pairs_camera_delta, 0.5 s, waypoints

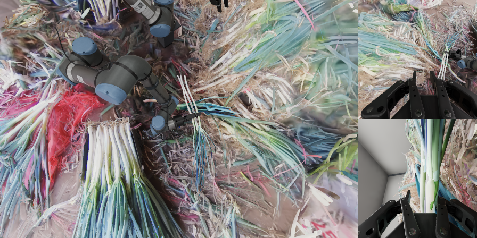R 131 -30 1255, 95 -30 10, -8 10 99, 52. L 199 -506 871, 29 58 76, -78 61 -16, 36. Camera 1342, 4 -23 -97

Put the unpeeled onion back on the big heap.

R: position x=+0 y=-3 z=-20 rotation rx=+3.7 ry=+6.5 rz=-1.5 grip=-1 | L: grip=-1
